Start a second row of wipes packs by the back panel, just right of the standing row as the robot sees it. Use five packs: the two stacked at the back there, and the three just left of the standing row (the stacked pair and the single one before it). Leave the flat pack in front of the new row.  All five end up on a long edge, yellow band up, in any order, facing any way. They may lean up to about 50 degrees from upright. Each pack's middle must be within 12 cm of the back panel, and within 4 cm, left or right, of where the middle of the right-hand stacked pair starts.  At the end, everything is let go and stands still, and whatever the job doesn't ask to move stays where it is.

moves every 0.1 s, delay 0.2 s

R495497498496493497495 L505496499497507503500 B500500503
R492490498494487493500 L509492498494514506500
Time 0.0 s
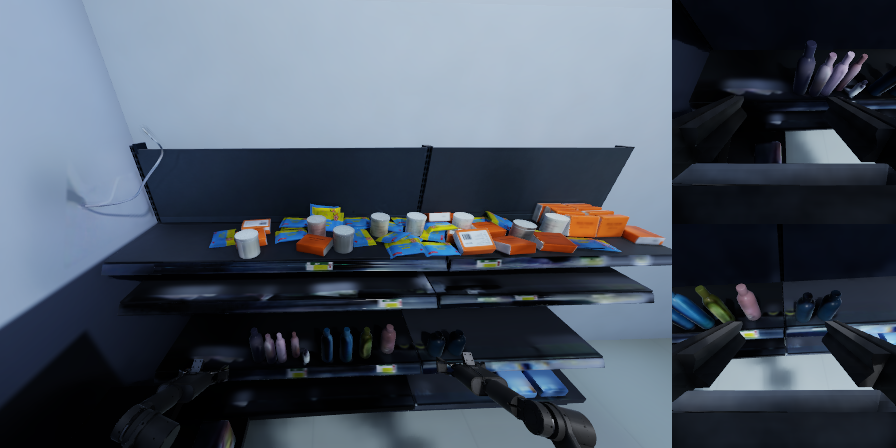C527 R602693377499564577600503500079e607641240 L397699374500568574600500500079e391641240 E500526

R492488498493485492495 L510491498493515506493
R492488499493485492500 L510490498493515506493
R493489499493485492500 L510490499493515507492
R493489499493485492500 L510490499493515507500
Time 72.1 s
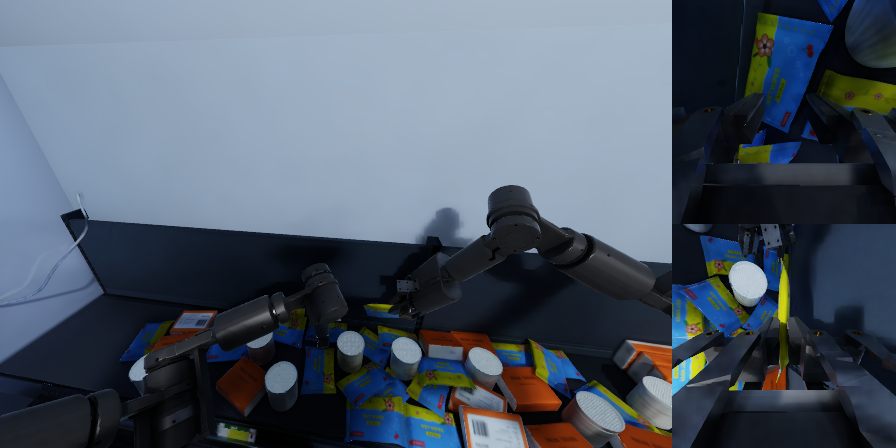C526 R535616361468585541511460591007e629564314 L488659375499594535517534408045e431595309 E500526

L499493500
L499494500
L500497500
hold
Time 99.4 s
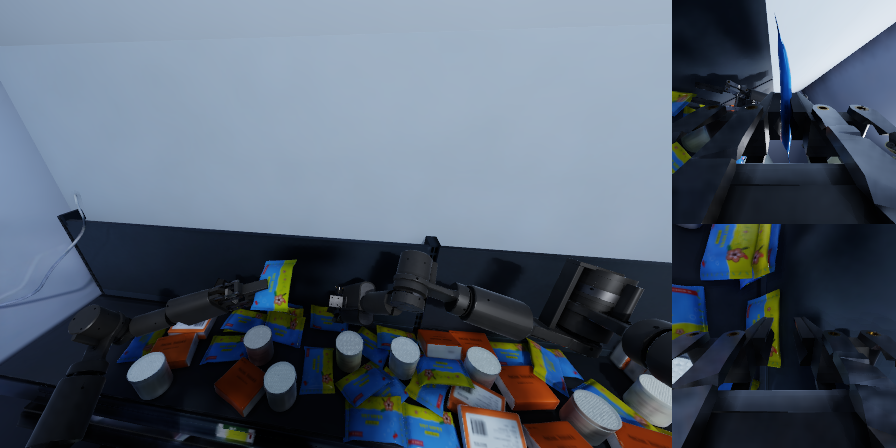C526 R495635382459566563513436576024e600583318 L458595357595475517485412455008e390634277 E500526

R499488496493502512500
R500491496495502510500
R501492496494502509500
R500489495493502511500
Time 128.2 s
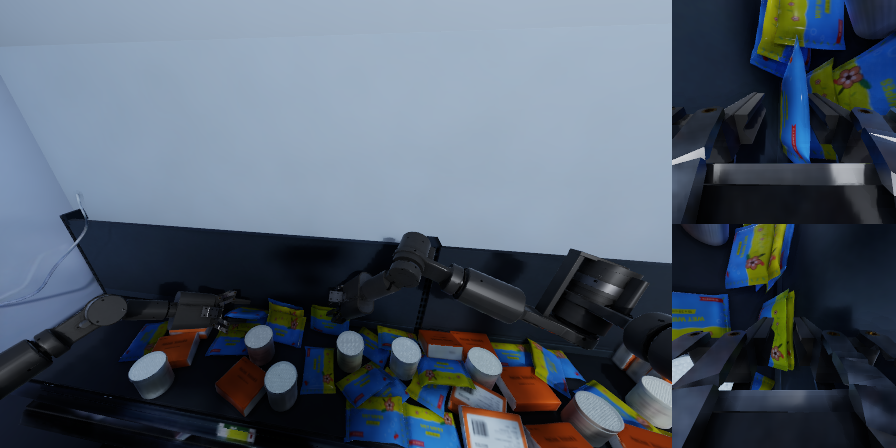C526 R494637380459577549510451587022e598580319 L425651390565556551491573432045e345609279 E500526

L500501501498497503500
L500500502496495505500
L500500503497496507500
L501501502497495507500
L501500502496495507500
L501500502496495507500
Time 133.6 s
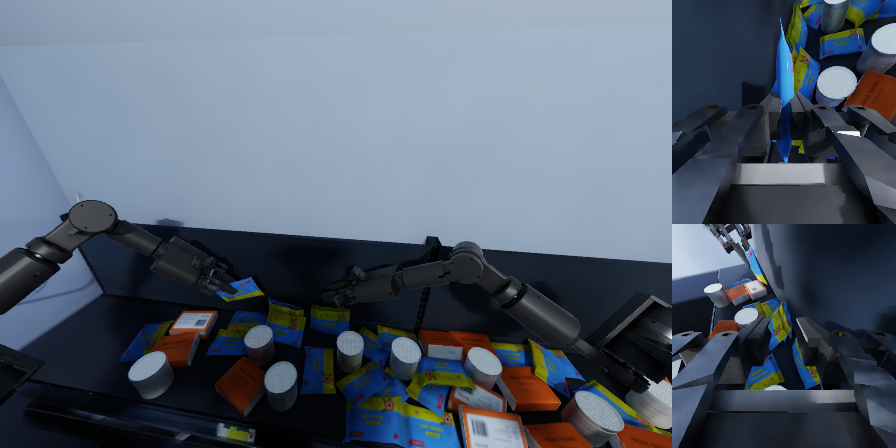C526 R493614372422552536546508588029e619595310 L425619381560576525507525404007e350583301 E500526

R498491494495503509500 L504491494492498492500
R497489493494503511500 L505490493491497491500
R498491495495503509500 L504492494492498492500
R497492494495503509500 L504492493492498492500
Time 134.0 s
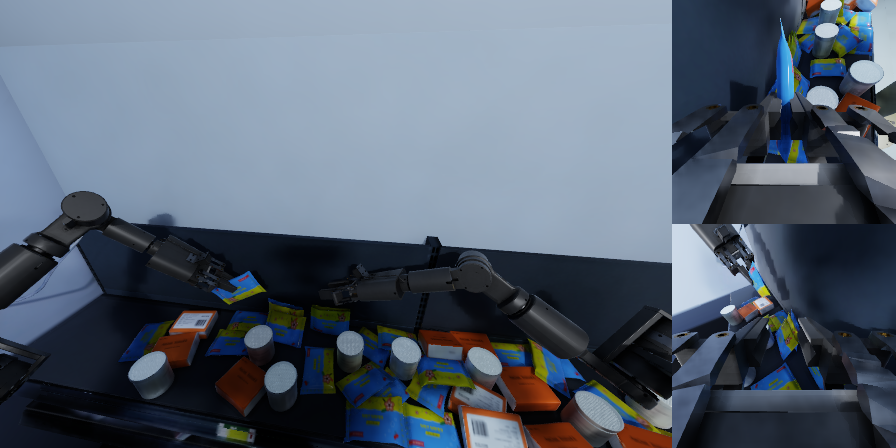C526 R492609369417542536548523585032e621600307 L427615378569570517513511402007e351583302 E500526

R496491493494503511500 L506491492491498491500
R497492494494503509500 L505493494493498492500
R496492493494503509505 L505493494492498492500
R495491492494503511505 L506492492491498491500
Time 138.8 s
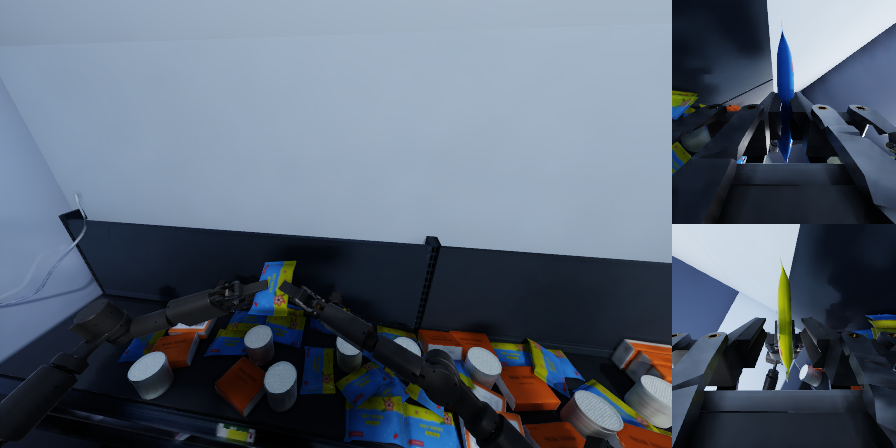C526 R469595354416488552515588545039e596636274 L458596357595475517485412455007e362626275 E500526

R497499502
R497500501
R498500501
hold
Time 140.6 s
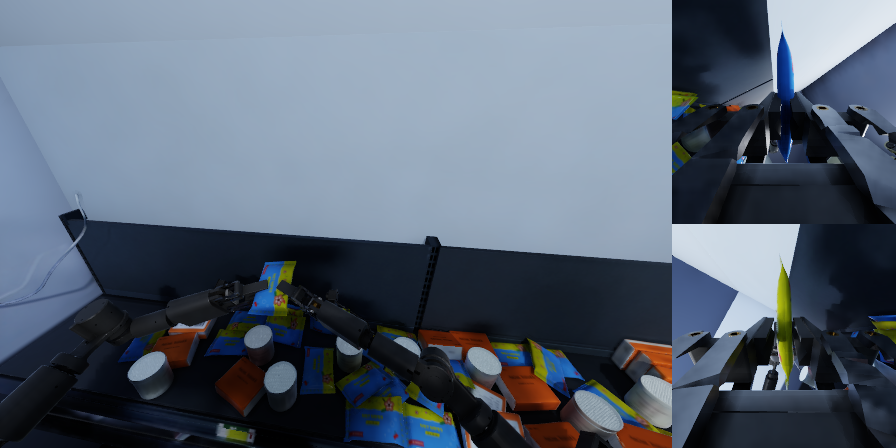C526 R468595355416488552515588545021e594636275 L458596357595475517485412455007e362626275 E500526

hold
R500500500500500500495
R500500500500500500495
R500501499500500500492
R500501500500500500493
R500500500500500500494
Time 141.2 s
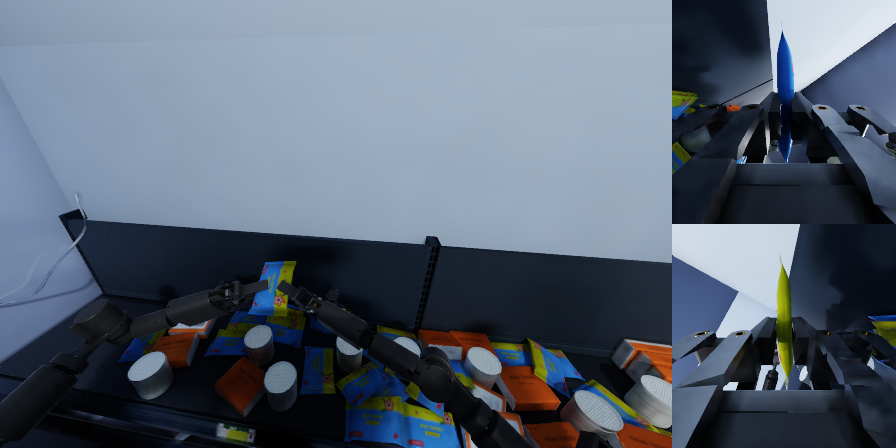C526 R468595355416488552515588545016e594636275 L458596357595475517485412455007e362626275 E500526

R500499500500500500495
R500501500500500500495
R500501499500500500495
R500500500500500500495
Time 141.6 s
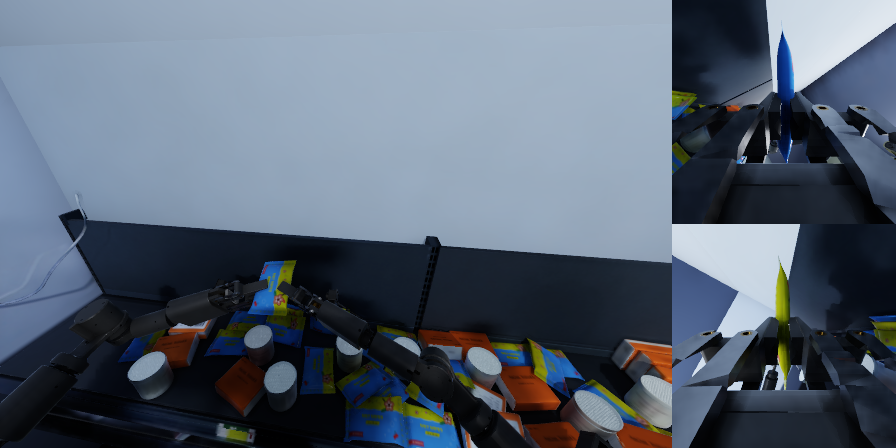C526 R468595355416488552515588545009e594636275 L458596357595475517484412455007e362626275 E500526

R500500500500500500495
R500500500500500500495
R500501500500500500506
hold
hold
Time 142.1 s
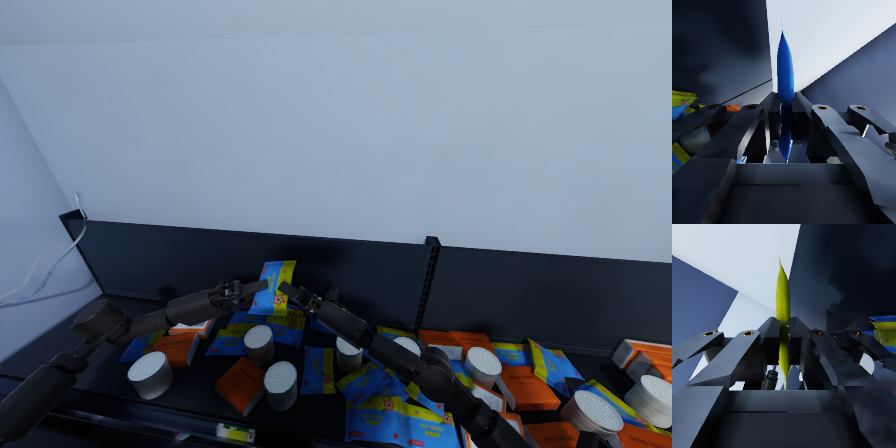C526 R468595355416488552516588545008e594636275 L458596357595475517484412455007e362626275 E500526

hold
hold
L500500500500500500525
L500500500500500500525
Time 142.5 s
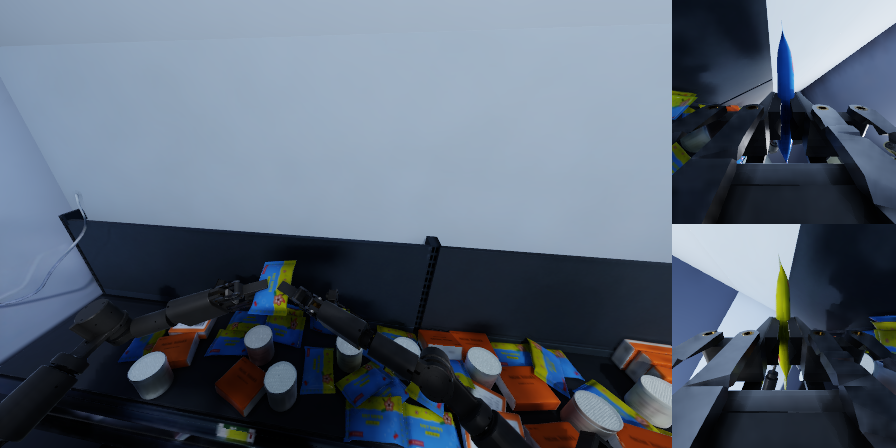C526 R468595355416488552516588545008e594636275 L458596357595475517485412455007e362626275 E500526

L500500499500500500519
hold
hold
hold
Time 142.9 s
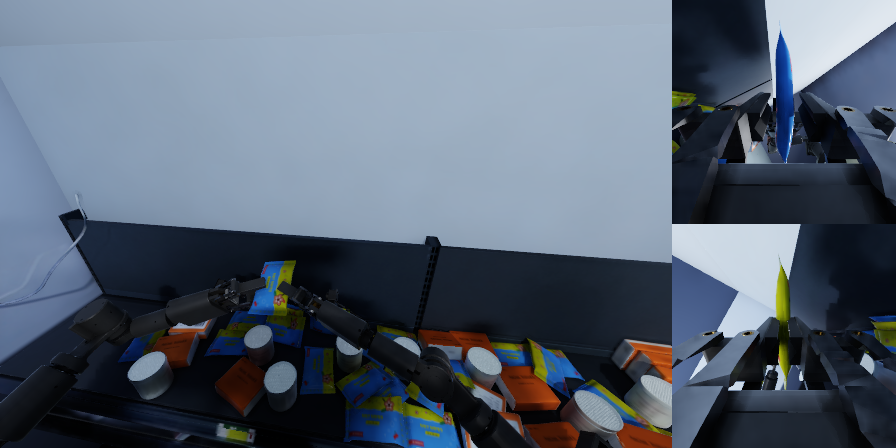C526 R468595355416488552516588545008e594636275 L458595357595474517484412455032e362626274 E500526

hold
L495502499500500500507
L489504498500500500507
L489503498500500500505
L489504498500500501508
L487504498501500501507
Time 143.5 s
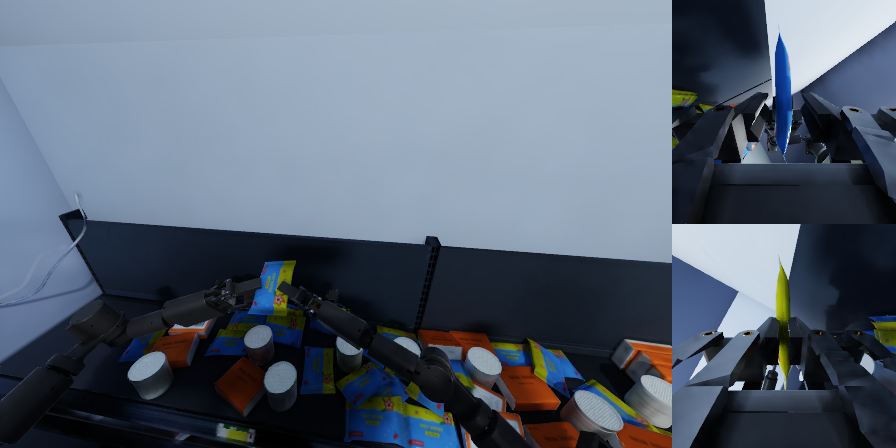C526 R468595355416488552516588545008e594636275 L456596357595474517484412455037e361626274 E500526

L489503498501500500505
R505501501503498495500 L490504501504502505500
R510503501506495489500 L488505504507504511500
R508502502505496491500 L491502503506503509500
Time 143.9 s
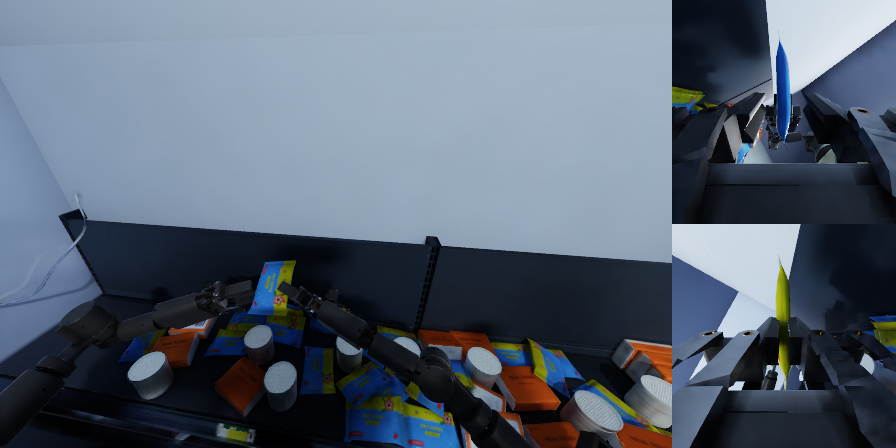C526 R468595355415489551516588545008e595635276 L451597356596476516486412454043e359624273 E500526

R508503502505496491500 L492502503507502508500
R509504501505495489500 L491505504508503510500
R509503502505496490500 L491503504506503509500
R508503502505497491500 L491502504506503508500
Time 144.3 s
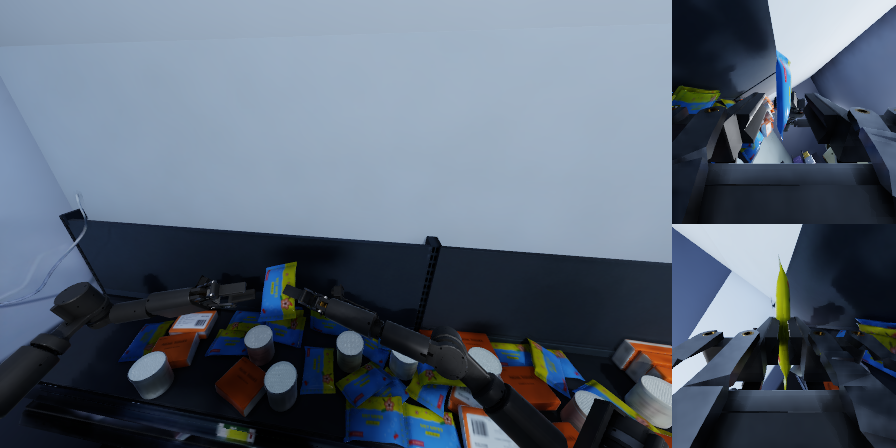C526 R471597356411499545525581554008e604629285 L447599357599488510495416446043e355617280 E500526

R507503502504497492500 L493504503506503508500
R507503502504496492500 L493504503506502508500
R506503502503497493500 L494503503505502507500
R505503502503498494500 L495503502504502506500
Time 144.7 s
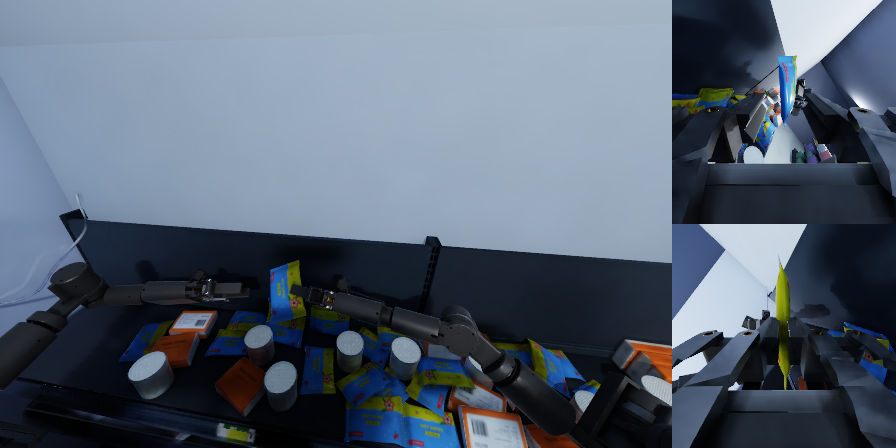C526 R475597356409507540532572561008e610622293 L443600359600500505503421439043e353610286 E500526

R505503501503497494500 L495503502504502505500
R505502501503497495500 L495503502504502505500
R504502501502498496500 L496503502503501504500
R503503501502498496500 L497503502503501504500
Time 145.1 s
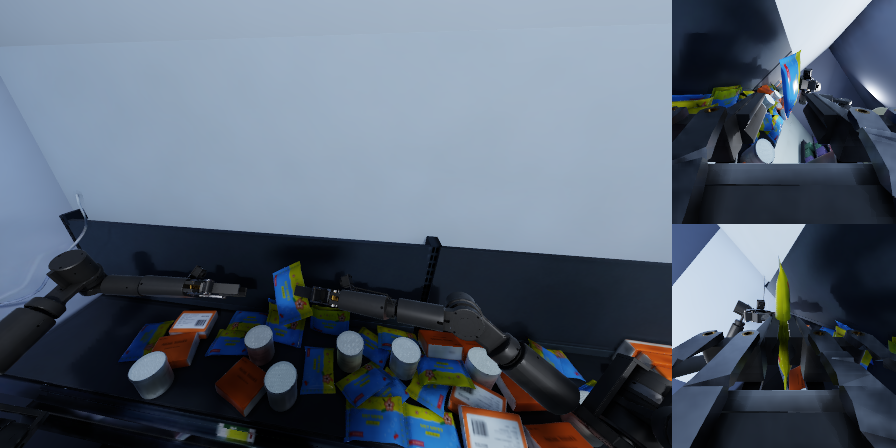C526 R477598357408514536536566566008e614617297 L441602360600509502508426434043e352605289 E500526

R503502501502498496500 L497503501503501504500
R503501501501499497500 L497502501502501503500
R502501501502499497500 L498502501502501503500
R502502501502499497500 L498502501502501503500
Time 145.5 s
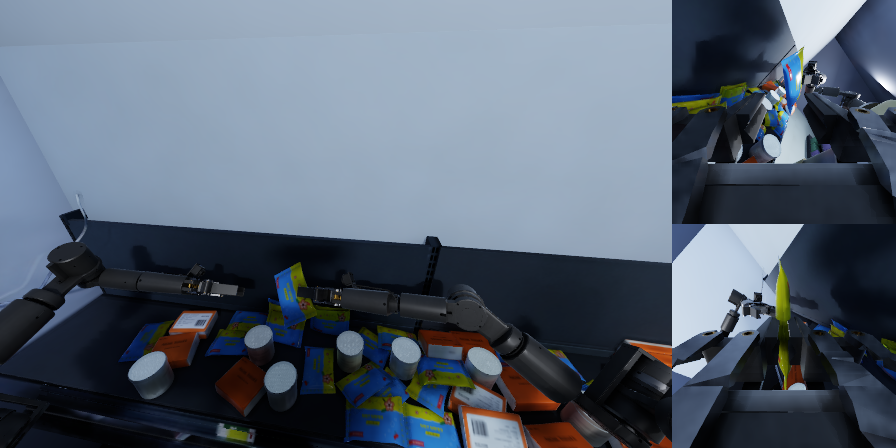C526 R478599357408518534538562569008e616613300 L439603361599515501511429431043e351602291 E500526

R503502501501499497500 L497503501502501503500
R503502501502498497500 L497503502503501503500
R502502501502498497500 L497502502503501503500
R502502501501499497500 L498502501502501503500
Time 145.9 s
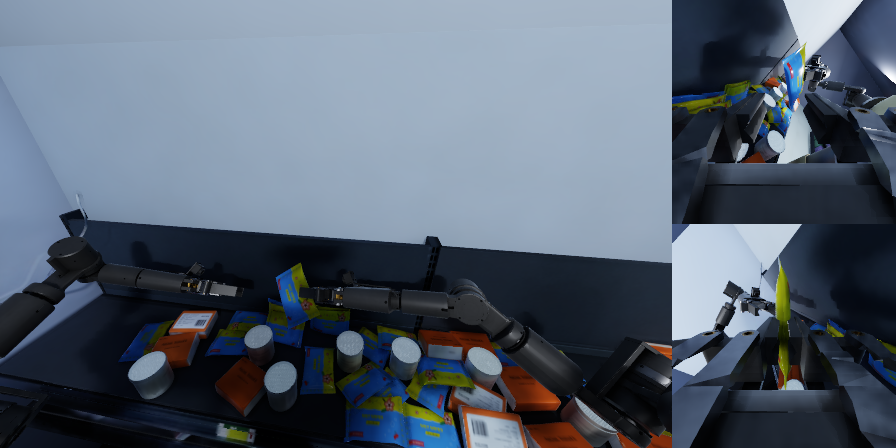C526 R480600358408522533539558572008e617611301 L438604361598520500514432428043e351600293 E500526

R502502501502499496500e504490506 L498503501502501503500
R503502501502499496500e504490506 L497503501503501503500
R503502501501498497500 L497502501503501503500
R502501501 L498502501
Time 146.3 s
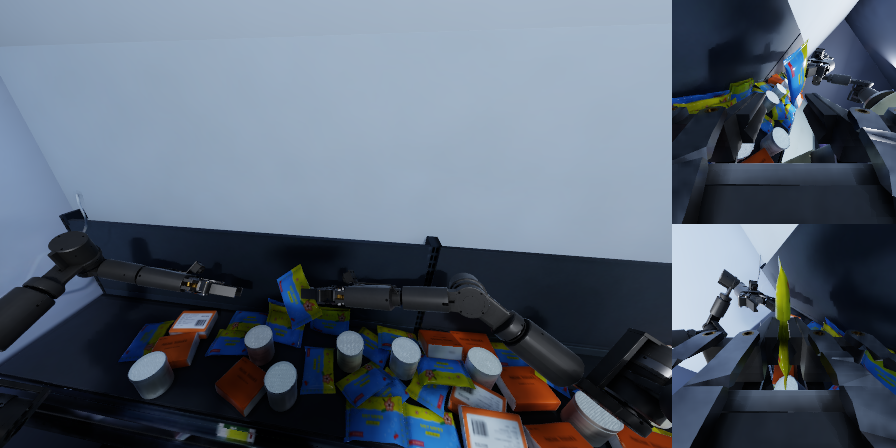C526 R480601358409526532541554574008e618608303 L437605362597524500516435425043e351598294 E500526

hold
hold
hold
hold
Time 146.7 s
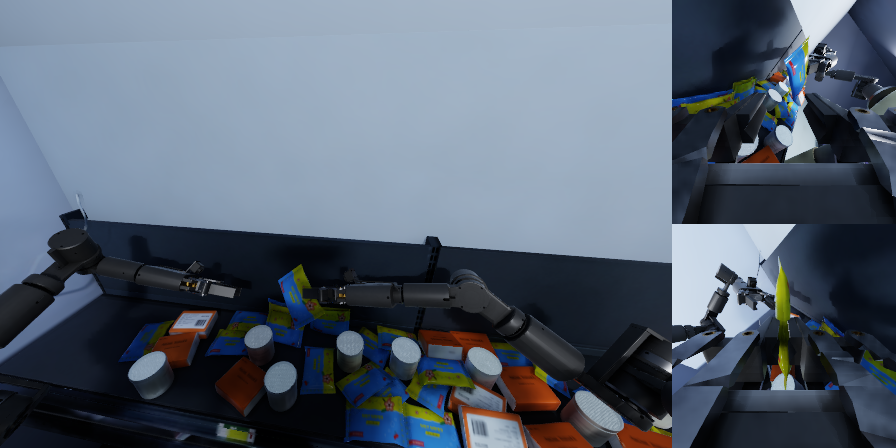C526 R481601358409527531541553574008e618605305 L437605362597526499516436425043e351596295 E500526

R504504501504498494500 L496505502504502506500
R508508503506495488500 L492509504508504511500
R506506503504496491500 L493506504506503509500
R506505503505496491500 L494507504506503509500
R508508504507495488500 L492510505508504511500
R506506503504496491500 L494507504506502509500
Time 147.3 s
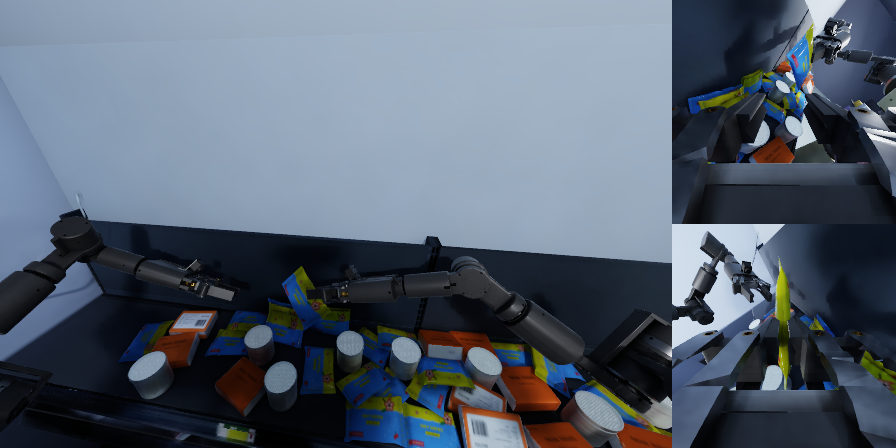C526 R484604359411537528543542580008e619600308 L434608363592538498520446418043e351592297 E500526

R505505503504496491500 L494507504506502509500
R506509503506494488500 L493511504508504511500
R505506503505496491500 L495508503506503508500
R504507503504496491500 L495508504506503509500
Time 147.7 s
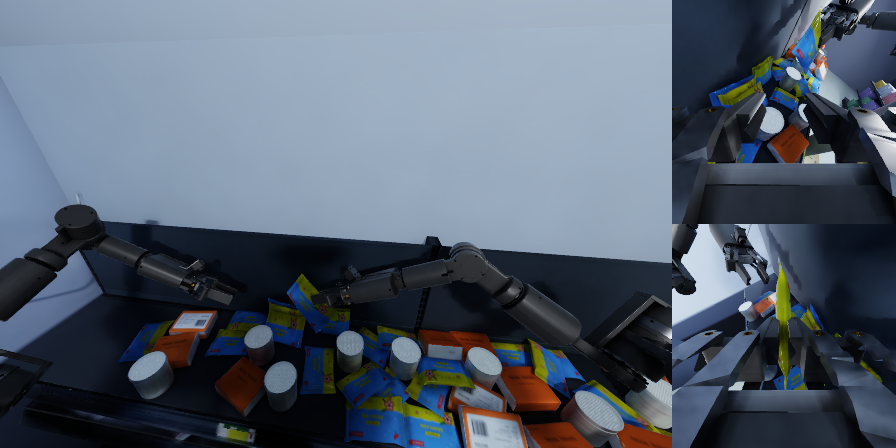C526 R486607360416549525542528586008e617593311 L431613365585552499524458413043e351587300 E500526

R505510504506495488500 L493512505508504512500
R505507503505496491500 L495508504506502508500
R504507503505496491500 L496508503506502508500
R505510504506495488500 L495512504508504511500
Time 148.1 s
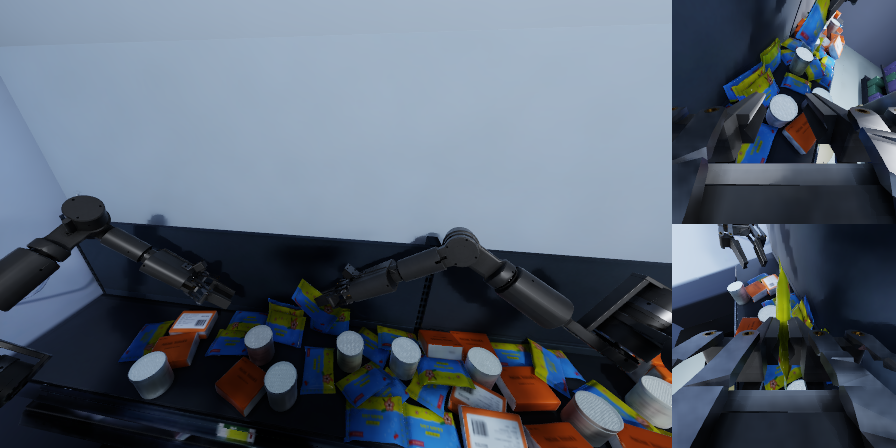C526 R489610362423559524539515591008e614587315 L428617367577564500525471408043e351584301 E500526

R503507503504496491500 L495509504506503509500
R503507503504496491500 L496509503506503509500
R504510504506494488500 L495512504508503511500
R503508503505496491500 L496510503506502508500
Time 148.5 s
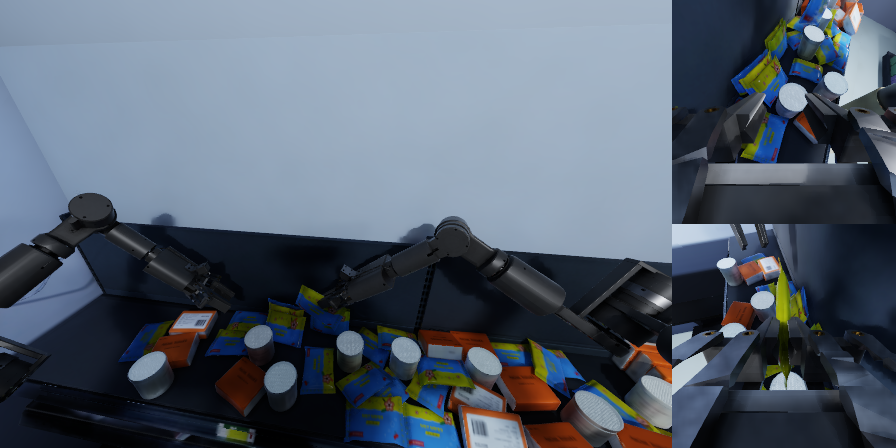C526 R490614363431568524534502594008e610581317 L426621368567574504524483404043e351582302 E500526

R502507503505496491500 L497510503506503509500
R504510505506495488500e481491504 L496512504508504512500
R503508503504496491500e485495503 L497510503506503508500
R502508503505496490500 L497510503506502508500
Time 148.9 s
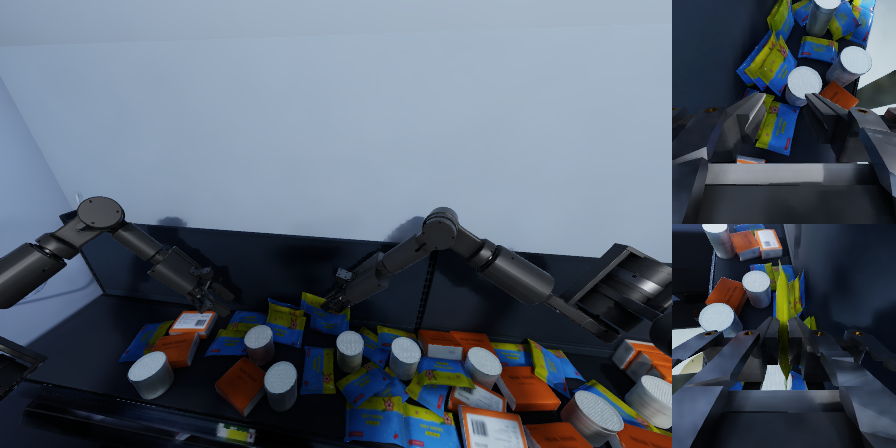C526 R492618365441576525526489596008e605576319 L424626370555583509520497402043e351581302 E500526

R502511504506495488500 L496513504508503512500
R501509503505496491500 L497510503506503509500
R501509503503497494500 L498509503506503508500
R501512504503497494500 L497511503507503510500e505508502
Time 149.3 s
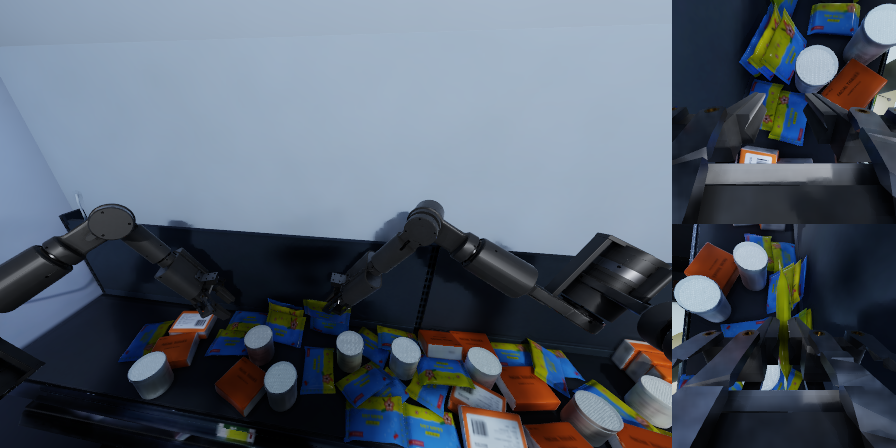C526 R493622366452583528517477596008e598572320 L422630371542589516514511402043e352581303 E500526

R501511504502498495500 L498510503506502509500e505508502
R501511504 L498510503506502508500
R500512504 L498510503506503508500
R500513504 L498510503506503509500
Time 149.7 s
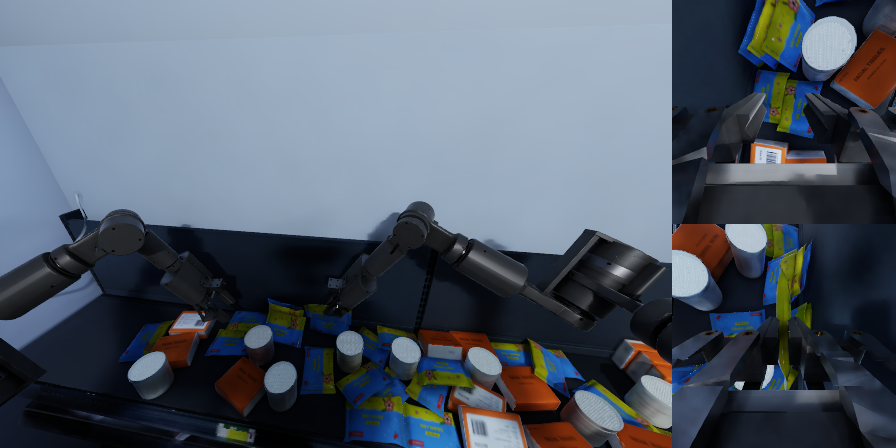C526 R494626369457585529512473596008e595571320 L421634373530592524508523403043e353583304 E500526

R500510503 L498507502504502506500
R500504501 L499509502505502507500
L498512503508503511500
L498510502507503509500
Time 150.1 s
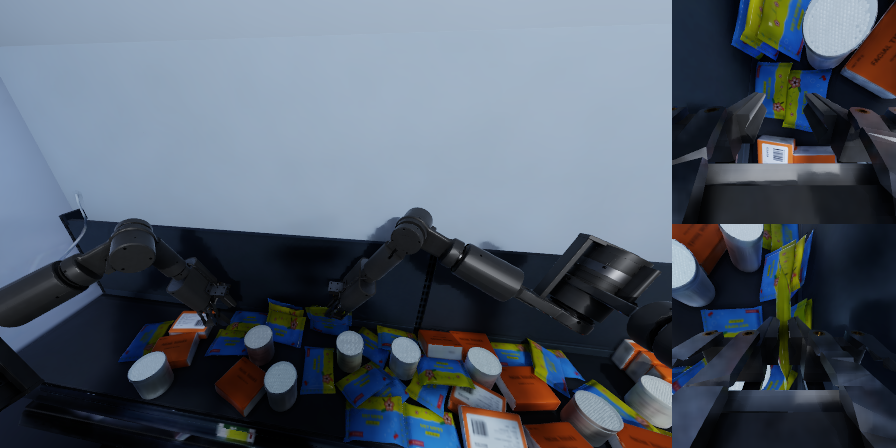C526 R494630370457585529512473596008e595573320 L420637374521593530502530405043e354584304 E500526

L498509503506503508500
L499512503507503510500e513519502
L499510503506502509500e516524501
L500510502503501504500
